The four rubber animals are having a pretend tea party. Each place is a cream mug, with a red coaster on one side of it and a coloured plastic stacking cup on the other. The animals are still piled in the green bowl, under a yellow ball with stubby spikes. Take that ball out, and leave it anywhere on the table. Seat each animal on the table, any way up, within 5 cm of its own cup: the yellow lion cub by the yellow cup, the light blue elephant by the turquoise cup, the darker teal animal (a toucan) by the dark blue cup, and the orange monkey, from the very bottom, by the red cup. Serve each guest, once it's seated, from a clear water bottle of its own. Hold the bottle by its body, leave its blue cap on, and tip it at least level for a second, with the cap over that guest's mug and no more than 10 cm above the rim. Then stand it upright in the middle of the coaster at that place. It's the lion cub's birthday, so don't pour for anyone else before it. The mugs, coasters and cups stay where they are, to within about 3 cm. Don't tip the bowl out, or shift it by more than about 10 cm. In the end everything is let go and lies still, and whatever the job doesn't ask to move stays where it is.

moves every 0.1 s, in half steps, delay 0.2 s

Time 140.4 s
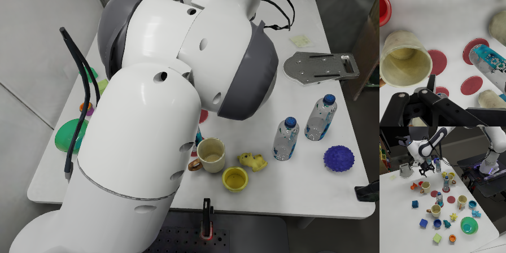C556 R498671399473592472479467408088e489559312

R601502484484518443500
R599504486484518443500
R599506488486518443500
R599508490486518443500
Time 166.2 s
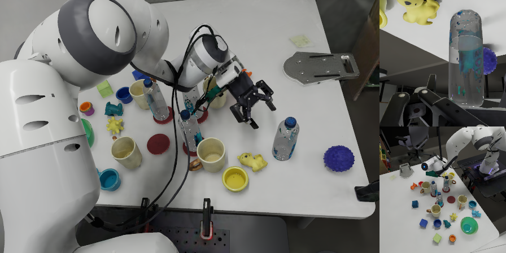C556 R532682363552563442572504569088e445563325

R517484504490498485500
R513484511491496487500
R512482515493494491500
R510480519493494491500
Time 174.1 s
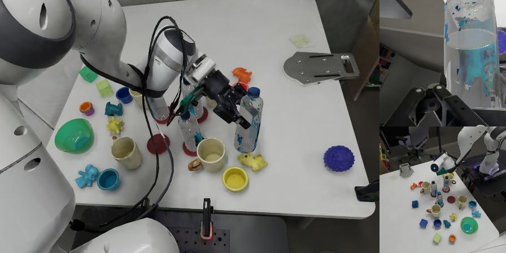C556 R517660351565550442546535581063e434544311

R416454485467472513490
R412456485467472511490
R410464485465470508490
R410468485465470508490
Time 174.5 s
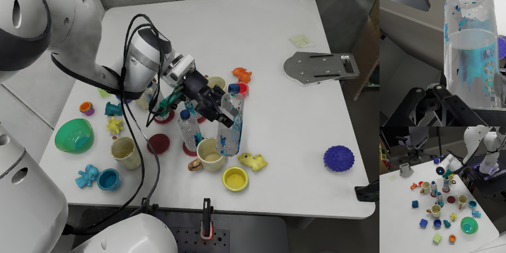C556 R505654349569546445531550581063e431538305

R412476485462470506490e475490476
R414482485462470504490
R416488485460470502490
R416492485460470500490
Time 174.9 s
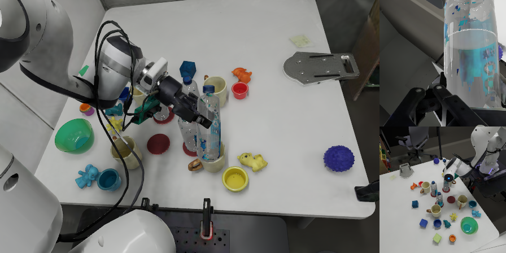C556 R490652347576540449516564575063e427536301

R416496485458472500490
R414500487458472498490
R416504488456474499490
R419510490453474497490
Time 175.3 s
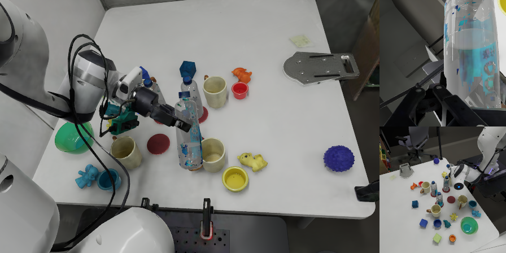C556 R477652345582534455504575566063e422536299

R419518492451476497490
R417522496450478499490
R415530499448480499490
R413534499448484501490
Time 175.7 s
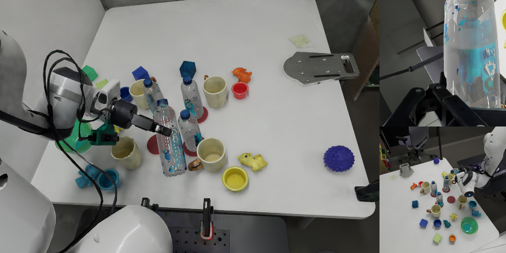C556 R462654342589527464492588546063e416539297

R411538497446486502490
R409542497446488502490
R409544495446488502490
R407546494446488504490
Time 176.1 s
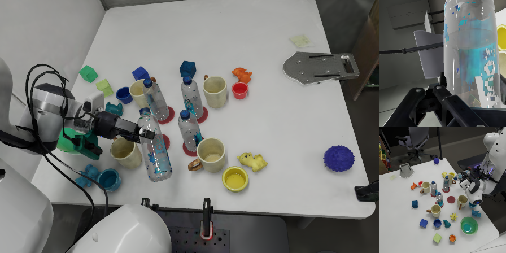C556 R449658341593522470485596523063e409544298

R411544493448488503490
R419540492452492503490
R433534493460494500490
R445532494466498500490
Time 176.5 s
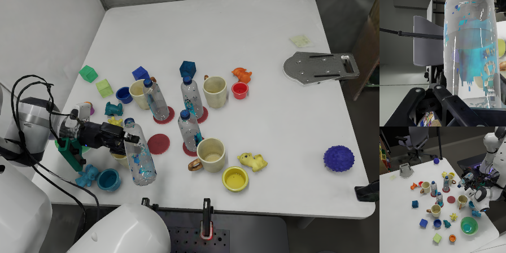C556 R436663341595519476480598497063e403550300

R457528492470500499490
R463524492474502499490
R469522491478504498490
R473520491480504498490
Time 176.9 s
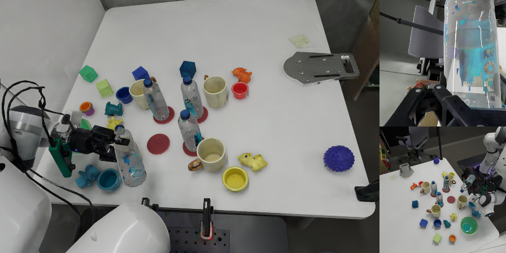C556 R428667340596518480478596482063e400554300

R475518491481504496490
R477518490483504496490
R481516490485504495490
R483516490487506495490
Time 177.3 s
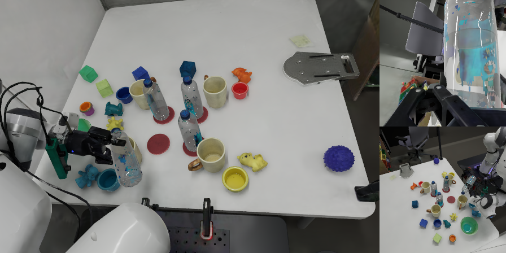C556 R425668340596518481477594475063e399556301

R485514489487506495490
R489512491489506495490
R491512491491508495490
R493510491491508495490
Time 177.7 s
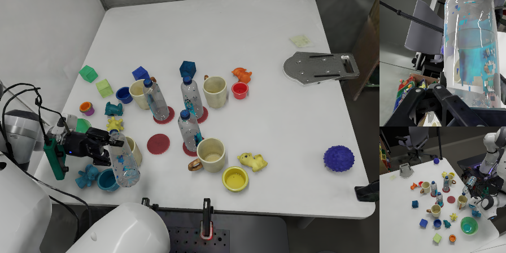C556 R423669340597518482477593471063e398558301

R495510490491508495490
R495510488491508495490
R495510492493506495490
R498508498498504496490
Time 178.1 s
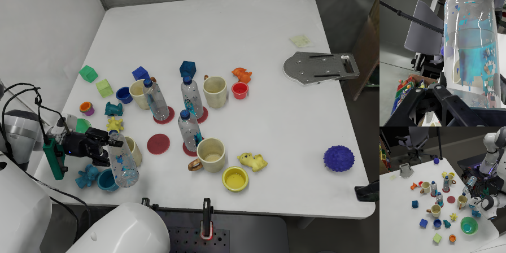C556 R422669340596518480477592470063e398558301

R500504500
hold
R500496502
R500496500
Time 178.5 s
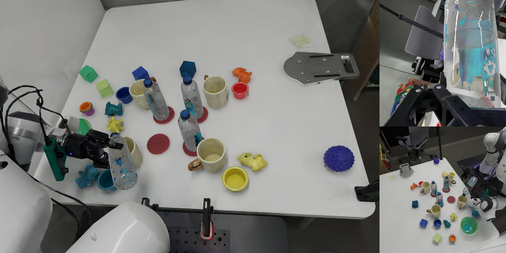C556 R422671339596515478478592468063e396561302

R500496500
hold
R502496498
R502498498
R502498498
R502498498
R502498498
R502498498
R502498498
R502498498
R502498498
R502498498
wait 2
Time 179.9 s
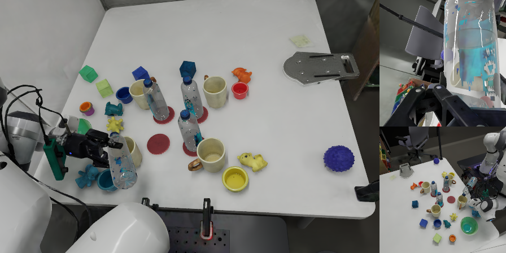C556 R421670339596515478478592469063e396562302

hold
hold
hold
hold
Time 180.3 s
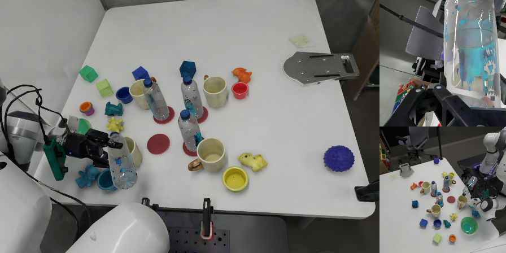C556 R422670339596515478478592469063e396561302

R514496521516504500490
R528488539532510499490
R540484556546516499490
R547482566552518501490
R547482568554518500490
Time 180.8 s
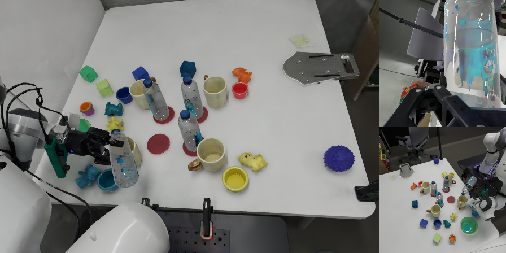C556 R424669341596516476479595477063e397560302

R545482566556518500490
R541486562556518498490
R538490558556518498490
R529498551556516498490
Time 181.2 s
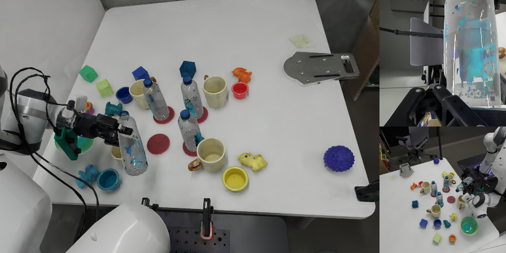C556 R431665351594522472479598505063e400557303

R523506548556516498490
R516512541556516496490
R512514537556518496490
R509518533556518496490
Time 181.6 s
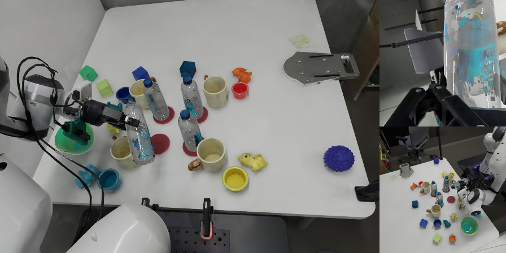C556 R436663358592528471482593533063e403555304

R507518533556518496490
R505518534556516496490
R503520534558516496490
R501520532558516496490
